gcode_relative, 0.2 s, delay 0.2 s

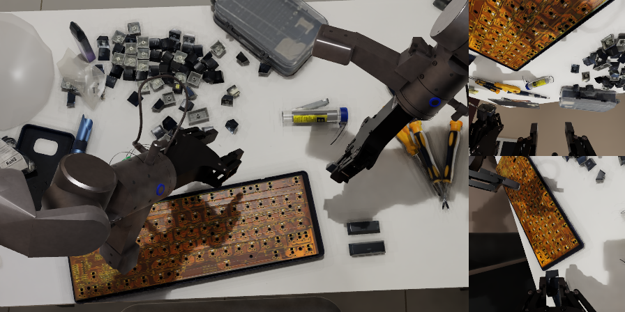R 338 -163 114, -41 52 -75, 71 -33 -62, 16. L 367 -6 143, 43 -54 -72, 67 73 -15, 37. Camera 100 -12 1084, 26 -1 -97, -4 -100 0

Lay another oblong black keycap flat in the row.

T1 G91 G1 X-7.7 Y-11.9 Z-15.1 A-6.0 B-7.6 C8.2 S9.3
T2 G91 G1 X15.6 Y6.4 Z-13.1 A4.4 B7.0 C9.1 S36.5
